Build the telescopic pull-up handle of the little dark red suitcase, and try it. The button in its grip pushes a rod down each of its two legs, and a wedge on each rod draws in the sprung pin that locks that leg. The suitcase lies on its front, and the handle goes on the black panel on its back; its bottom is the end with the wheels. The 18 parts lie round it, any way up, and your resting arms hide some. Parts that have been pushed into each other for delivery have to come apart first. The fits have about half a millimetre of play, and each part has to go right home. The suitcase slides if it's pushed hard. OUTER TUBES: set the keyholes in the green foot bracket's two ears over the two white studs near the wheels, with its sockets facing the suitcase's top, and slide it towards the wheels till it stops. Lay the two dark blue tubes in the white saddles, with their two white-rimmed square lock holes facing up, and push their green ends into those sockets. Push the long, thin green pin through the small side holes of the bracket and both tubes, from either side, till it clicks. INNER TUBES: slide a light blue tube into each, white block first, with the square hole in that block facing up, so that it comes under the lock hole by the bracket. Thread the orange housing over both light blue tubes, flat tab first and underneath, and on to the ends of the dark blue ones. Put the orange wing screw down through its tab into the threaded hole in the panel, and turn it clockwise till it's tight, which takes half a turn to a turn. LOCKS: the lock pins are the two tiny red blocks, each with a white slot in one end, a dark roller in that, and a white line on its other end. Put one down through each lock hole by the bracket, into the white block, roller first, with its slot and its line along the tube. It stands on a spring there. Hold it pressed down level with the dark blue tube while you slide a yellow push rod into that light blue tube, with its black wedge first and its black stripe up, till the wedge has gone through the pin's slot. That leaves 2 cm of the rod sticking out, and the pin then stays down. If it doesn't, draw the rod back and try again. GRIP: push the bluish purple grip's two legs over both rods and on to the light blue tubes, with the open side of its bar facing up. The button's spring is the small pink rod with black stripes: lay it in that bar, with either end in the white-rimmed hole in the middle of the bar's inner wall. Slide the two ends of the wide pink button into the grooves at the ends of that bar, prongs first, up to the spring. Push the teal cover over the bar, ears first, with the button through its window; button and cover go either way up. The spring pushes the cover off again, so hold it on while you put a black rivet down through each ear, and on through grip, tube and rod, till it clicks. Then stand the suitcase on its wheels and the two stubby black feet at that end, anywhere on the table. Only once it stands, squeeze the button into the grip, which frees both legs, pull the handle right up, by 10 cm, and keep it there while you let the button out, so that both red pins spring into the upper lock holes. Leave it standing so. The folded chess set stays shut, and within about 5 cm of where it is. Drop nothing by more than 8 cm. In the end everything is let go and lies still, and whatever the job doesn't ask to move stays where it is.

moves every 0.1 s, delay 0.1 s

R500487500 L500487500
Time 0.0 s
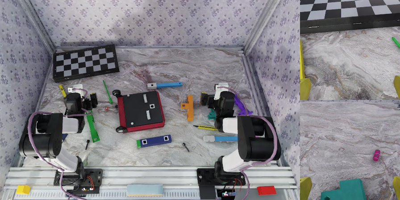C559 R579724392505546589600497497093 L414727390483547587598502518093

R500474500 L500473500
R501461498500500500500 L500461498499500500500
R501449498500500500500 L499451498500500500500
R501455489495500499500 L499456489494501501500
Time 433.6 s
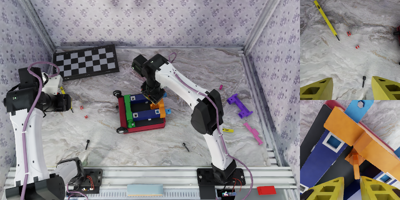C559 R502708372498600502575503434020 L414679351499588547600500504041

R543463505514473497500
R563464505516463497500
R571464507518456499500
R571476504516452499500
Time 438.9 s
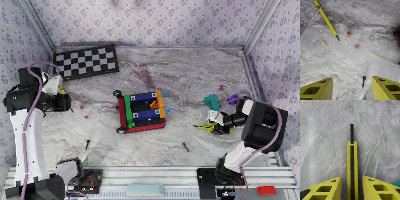C559 R569739352437578508513501599023 L414679351499588547600500504041

R500500500500500500477
R500500500500500500490
R500500500500500500490
R500500500500500500490
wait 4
R500486500
R500471500
R498456509497504504490
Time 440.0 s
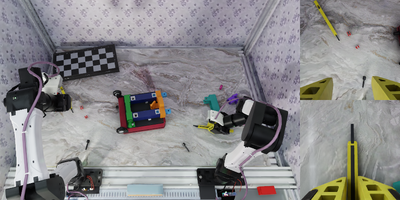C559 R569739352437578507514501599011 L414679351499588547600500504041

R497443519495508507490
R491440533492509510490
R483441540489508512490
R472452545489501510490
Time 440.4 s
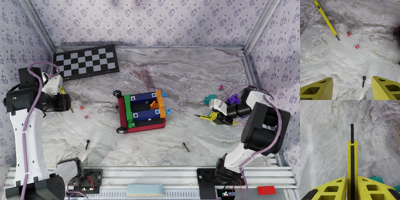C559 R569722363434574511520503598012 L414679351499588547600500504041

R466465546490494507490
R461479542494487502490
R459486540499482498490
R461493532502480495490
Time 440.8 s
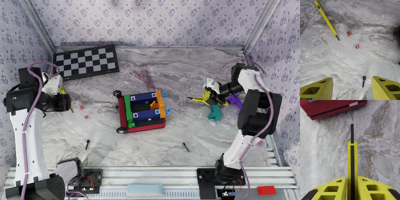C559 R557715381431572500507507600012 L414679351499588547600500504041

R466497526504480493490
R475501516504482492490
R481503511504485493490
R487504504503489494490
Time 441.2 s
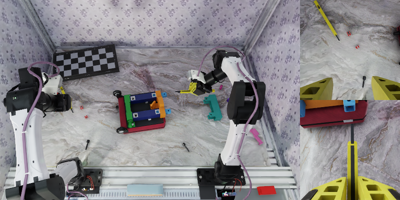C559 R545715389434575491489503599012 L414679351499588547600500504041

R489505500502493495490
R490505498502495496490
R489505499502497496490
R493505500502498497490
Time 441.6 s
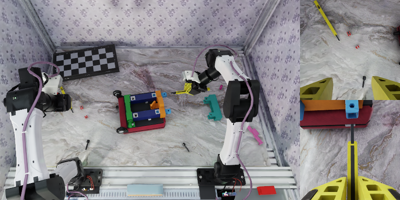C559 R540716389436576488483502599012 L414679351499588547600500504041

R498505501502499497490
R502502502502500497490
R503501503502500497490
R503501502502500497490
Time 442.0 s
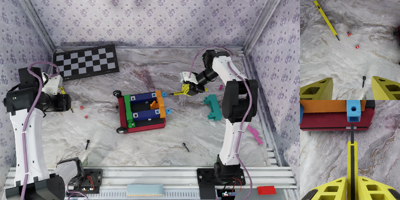C559 R539717388436576487483502598012 L414679351499588547600500504041

R503500502502499497490
R502500502502499497490
R502499501
R501498501
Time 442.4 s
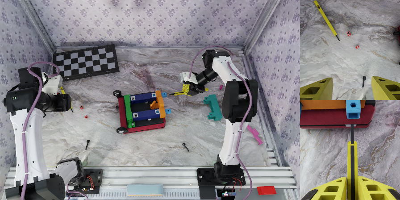C559 R540718389438577487483502598012 L414679351499588547600500504041

R500498501
R499497501
R499497501
R499497501
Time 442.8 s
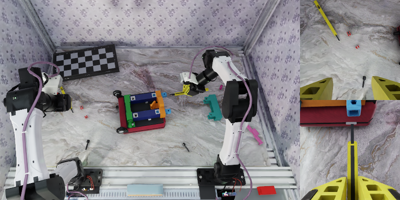C559 R540718388439578487482502598012 L414679351499588547600500504041

R499497501
R499497502
R497497501
R494497501
R493496501
R492496501
R495496501
R497496502
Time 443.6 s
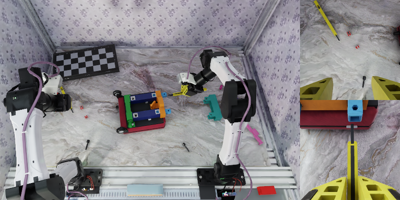C559 R538718388439578487480502598012 L414679351499588547600500504041

R499496502
R500496502
R500496502
R500496501
R500496502
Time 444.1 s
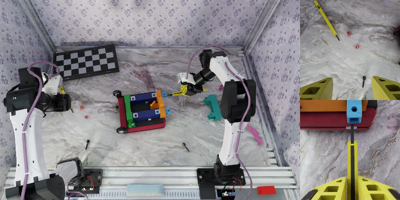C559 R537718388439578487481502598012 L414679351499588547600500504041

R500496501
R500496501
R500496501
R500496501
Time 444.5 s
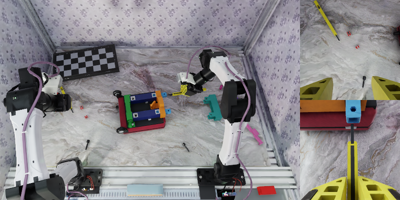C559 R537718388439578487482502598012 L414679351499588547600500504041

R500497501
R500497501
R500498500
hold
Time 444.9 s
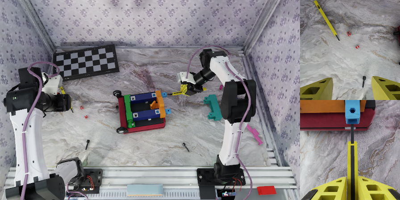C559 R537718389439578488482502598012 L414679351499588547600500504041

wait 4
R496501499500500501490
R491501498
R487501497
R483502495
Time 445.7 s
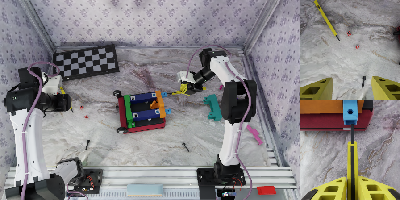C559 R537717389439578489482500598012 L414679351499588547600500504041

R483503494
R483504493
R488503494
R492504495
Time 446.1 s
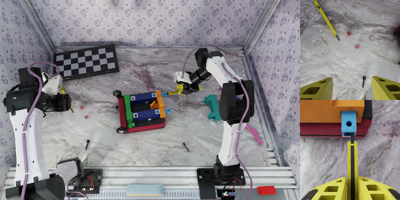C559 R532717389439579489482499598012 L414679351499588547600500504041

R496504495
R496504495
R496503495
R497503496
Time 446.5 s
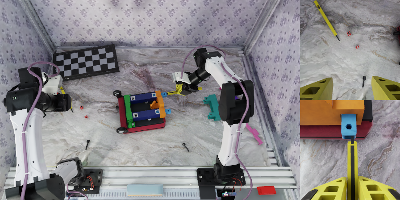C559 R532717389439579489482500598012 L414679351499588547600500504041

R497503496
R498502497
R499502497
R500502498
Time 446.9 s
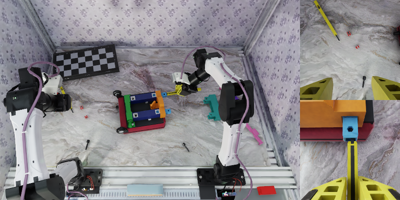C559 R531717388438578489482500598012 L414679351499588547600500504041

hold
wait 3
R499501499
R497501499
R496501498
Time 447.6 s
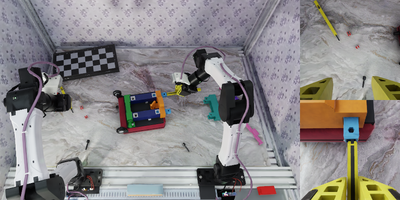C559 R531717388438578488482501598012 L414679351499588547600500504041

R496501498
R496501499
R497501500
R498501500
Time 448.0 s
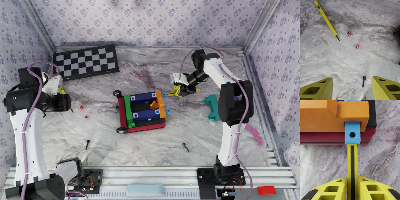C559 R529717387438577488482501598012 L414679351499588547600500504041

hold
hold
hold
R496501500
R492501499
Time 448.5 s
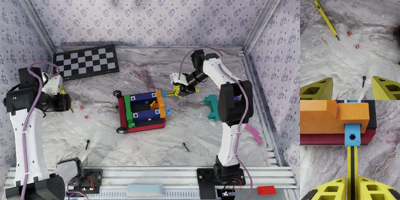C559 R528717387438577488482501598012 L414679351499588547600500504041

R489501499
R488501499
R488501499
R488501499
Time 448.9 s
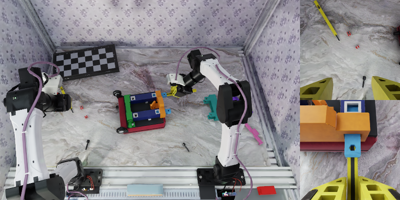C559 R525717386438577488481501598012 L414679351499588547600500504041

R489501499
R489501499
R494501500
R498501500
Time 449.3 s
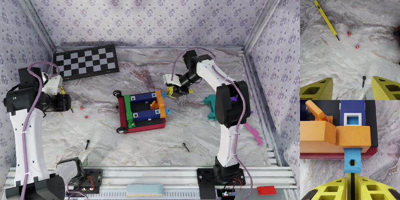C559 R520717386438577488481501598012 L414679351499588547600500504041

hold
hold
hold
hold
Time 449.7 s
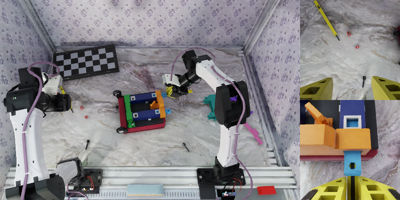C559 R520717385438577488482501598012 L414679351499588547600500504041

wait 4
R501501501500499499522 L494504511496496499500
R501501501500500499522 L487508521493493497500
R501501501500500500517 L478517537489488496500
L471524547487484495500
L468532552486481495500
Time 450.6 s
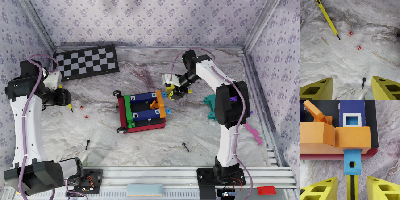C559 R520718386439578488482501598032 L410684358500593537599496510041

L466533554488480496500
R505487502 L465538554489480498500
R511474503 L466544552488480498500
R520464499499506498500 L467548548488480499500
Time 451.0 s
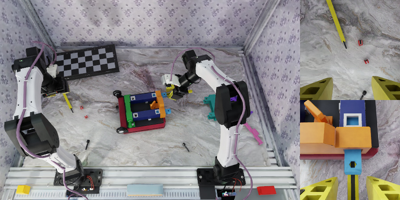C559 R520717385439578488482501598032 L401698375501598519596493528041

R528460495498511496500 L469550546488481500500
R540460483495522492500 L472547539490483500500
R548459477494532490500 L475544533491485501500
R554463471492540488500 L480538523492488501500
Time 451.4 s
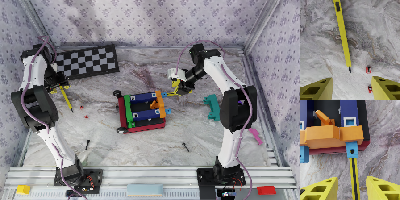C559 R528705385440580496494500600032 L392715390502600507590496543041

R557468471490545488500 L484534517494490501500
R557475474490548489500 L490529508495493501500
R558480475490550490500 L493525503497495502500
R558483475491551492500 L494517501498497502500
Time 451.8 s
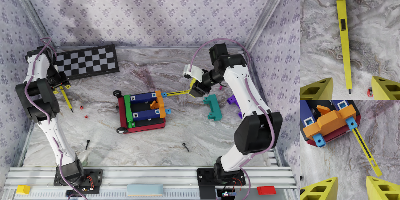C559 R544692375451586516535502594032 L389725396502600502586497550041

R558483475493552493500 L495513498498498502500
R557485475494552495500 L497512495496498501500
R557486475496552496500 L498512493495498500500
R554489478497550497500 L498511492495498500500
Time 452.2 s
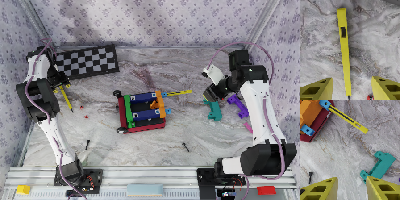C559 R563683366471589535579502561032 L388726397500600505586497551041

R552491479498548498500 L498511492495498500500
R545494483499542499500 L498511493495498500500
R540496485500536499500 L499509493496499500500
R531498490501528499500 L500506495497499500500
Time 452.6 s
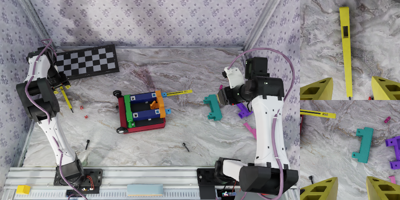C559 R574679360486589544596501527032 L388728397500600502585499552041

R526499493501523499500 L500502496
R518501497501515499500
R513502500500510499500
R509502502500507498500
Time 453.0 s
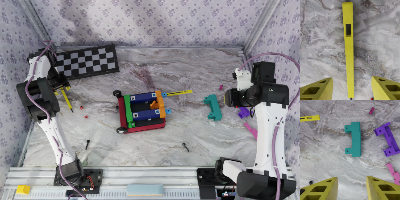C559 R580679357494588546600502509032 L387729396500600501585500553041

R508501503500505498500
R508501503500504498500
R508501503500504498500
R506501503500503498500
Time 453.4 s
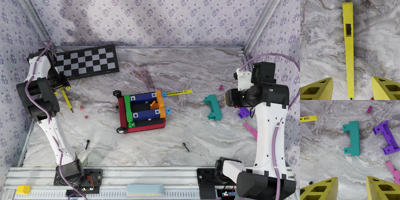C559 R580679357495589546600502506032 L387729396500600501585500553041

R505501503
R504500503
R502500503
R501500503
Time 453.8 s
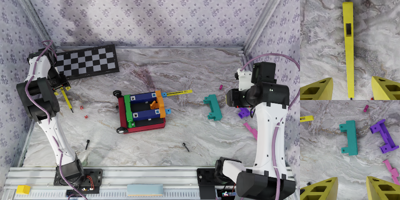C559 R582679356498589546600501503032 L387729396500600501585500553041

R500500503
R500500503
R500500503
R500500502
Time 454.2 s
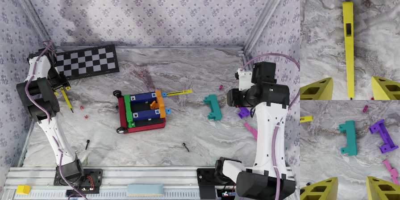C559 R582679357498589546600501503032 L387729396500600501585500553041

hold
hold
hold
L500510499
L499520498
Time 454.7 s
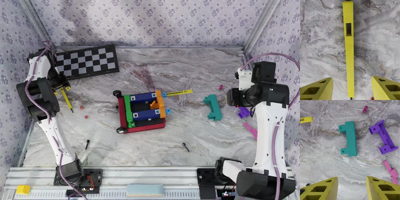C559 R582679357498589546600501503032 L387730395500600500585500553041

L499524500
L496522508504500501500
L495519513505500502500
L495519514505500502500
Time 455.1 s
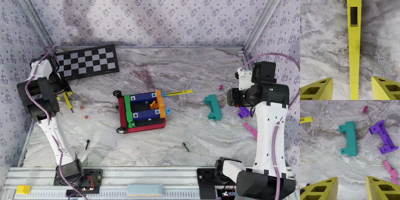C559 R582679357498589546600501503032 L388736391501600496585501553041

L496515512504500501500
L497511511504500501500
L497506511504500501500
L497504510504500501500
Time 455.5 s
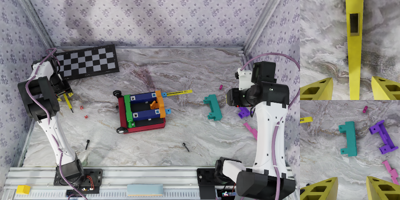C559 R582679357498589546600501503032 L388739392501600497585501553041

L497504509504500501500
L498504509504500501500
L498504507
L499502505
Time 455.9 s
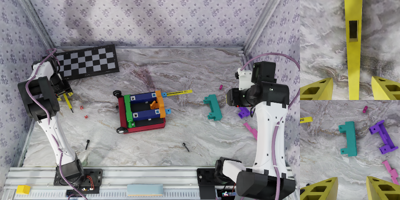C559 R582679357498589546600501503032 L387740394500600499585500553041

L500501503
hold
hold
hold
